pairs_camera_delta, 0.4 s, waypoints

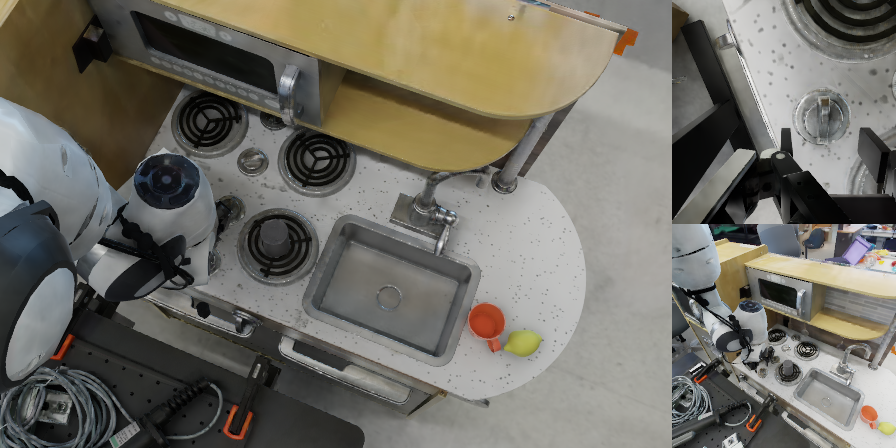R -214 47 1070, -11 26 96, 66 -70 27, 52. Camera 1081, 0 -34 -94

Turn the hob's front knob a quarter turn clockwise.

position x=+1 y=+4 z=+33 rotation rx=+1.1 ry=-0.4 rz=-0.3 grip=+1
